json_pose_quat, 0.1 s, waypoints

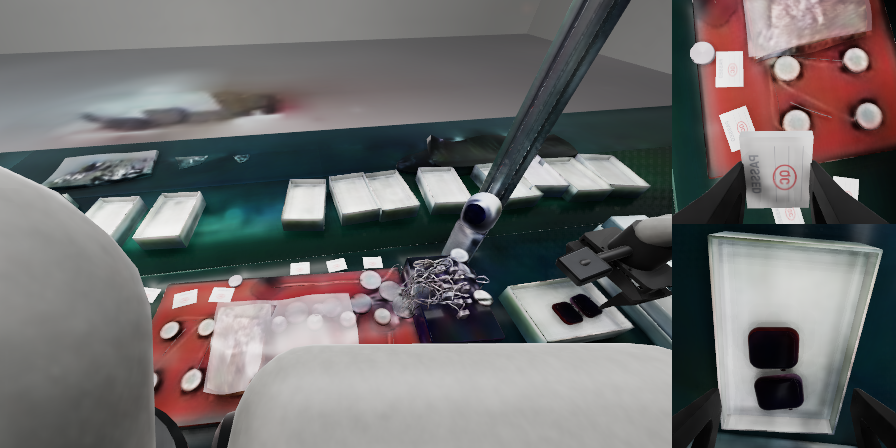R 289 -372 130, 1 0 -100, 98 22 1, 66. L 285 431 186, -8 -63 -77, -100 7 4, 32. Base. Camera 63 59 519, 70 1 -72, 0 -100 -1
{"right": {"position": [0.289, -0.372, 0.130], "rotation": [0.005, 0.624, 0.781, 0.002], "gripper": 0.066}, "left": {"position": [0.285, 0.431, 0.186], "rotation": [0.262, 0.646, -0.684, 0.215], "gripper": 0.032}, "base": [0.000, 0.000, 0.000]}

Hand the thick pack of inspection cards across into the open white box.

{"right": {"position": [0.290, -0.372, 0.130], "rotation": [0.007, 0.621, 0.784, 0.001], "gripper": 0.068}, "left": {"position": [0.308, 0.378, 0.176], "rotation": [0.306, 0.605, -0.689, 0.255], "gripper": 0.025}}
